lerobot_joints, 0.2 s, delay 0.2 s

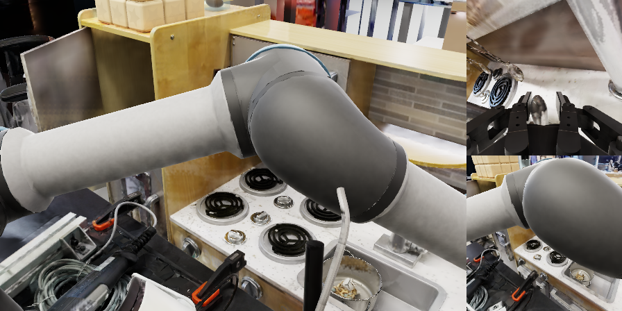R joints -223 -15 47 -102 -35 -68, 805 -285 73, 40 74 -54, 41 -67 -61, 32. Camera -23 -475 656, 63 60 -49, 69 -73 0
{"j1.pos": -222.6, "j2.pos": -14.7, "j3.pos": 47.1, "j4.pos": -101.6, "j5.pos": -35.5, "j6.pos": -68.2, "grip.pos": 38}

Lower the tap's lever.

{"j1.pos": -221.2, "j2.pos": -14.2, "j3.pos": 52.1, "j4.pos": -118.7, "j5.pos": -39.0, "j6.pos": -35.3, "grip.pos": 38}
